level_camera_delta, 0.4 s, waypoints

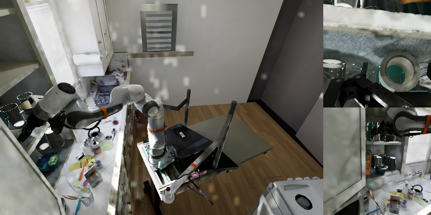R -654 558 550, -75 63 -18, 23 0 -97, 88. Camera 1250, 0 59 81, 100 0 0

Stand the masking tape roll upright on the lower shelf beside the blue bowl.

R489501494500499500500
